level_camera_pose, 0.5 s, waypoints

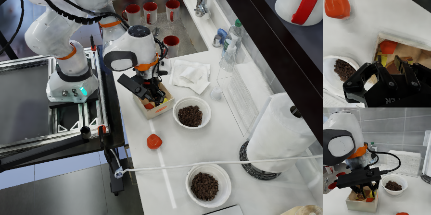R -30 892 615, 11 99 -12, -69 16 71, 39. Camera 942, 0 84 55, 100 0 0
R492723404511599488431516571039

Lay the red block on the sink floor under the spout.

R490724401511599488432516571039
